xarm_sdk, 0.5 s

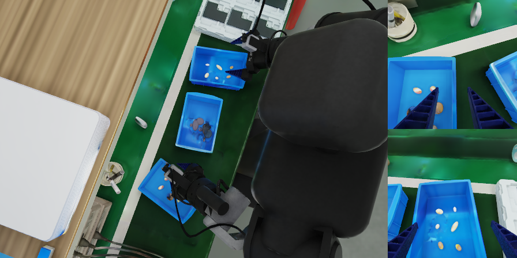R 216 -264 124, 81 13 -57, 15 -99 -2, 103. L 265 162 96, 65 -19 -73, -29 -96 0, 45. Camera 204 133 1077, 5 -13 -99, -94 -34 0
right.set_servo_cartesian([216.5, -263.8, 123.6, -178.2, -55.5, 7.1])
right.set_gripper_position(850)
left.set_servo_cartesian([264.8, 161.9, 95.6, -179.7, -43.0, -16.8])
left.set_gripper_position(369)

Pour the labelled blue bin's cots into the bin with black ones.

left.set_servo_cartesian([272.8, 157.9, 53.8, -180.1, -42.8, -16.6])
left.set_gripper_position(200)
